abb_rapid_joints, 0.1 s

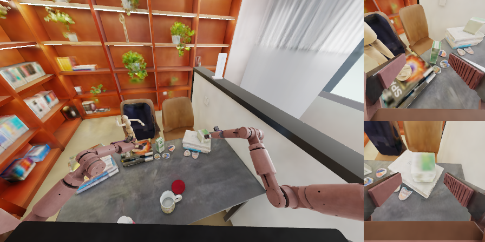R joints -65 94 104 -85 14 66 -19, 683 -212 190, 66 25 -71, 35 -94 0, 80. L joints -86 -95 110 -118 7 54 -10, 590 264 204, 76 -37 -53, -43 -90 1, 80. Torso joints 189. Base. Camera 60 4 789, 80 -1 -61, 1 -100 3
T_ROB_R: MoveAbsJ [-65.0,94.2,104.4,-85.3,13.7,65.6,-19.2], vmax, fine, tool0;
T_ROB_R: g_MoveTo 80.2;
T_ROB_L: MoveAbsJ [-85.6,-95.5,110.0,-118.4,7.0,53.9,-9.5], vmax, fine, tool0;
T_ROB_L: g_MoveTo 80.4;
Set_torso [189.0];
Set_base [0.0,0.0,0.0];

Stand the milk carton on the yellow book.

T_ROB_R: MoveAbsJ [-65.6,94.2,104.4,-86.4,13.7,66.2,-19.2], vmax, fine, tool0;
T_ROB_R: g_MoveTo 81.4;
T_ROB_L: MoveAbsJ [-96.6,-87.8,111.9,-110.1,-7.5,59.5,-7.5], vmax, fine, tool0;
T_ROB_L: g_MoveTo 81.4;
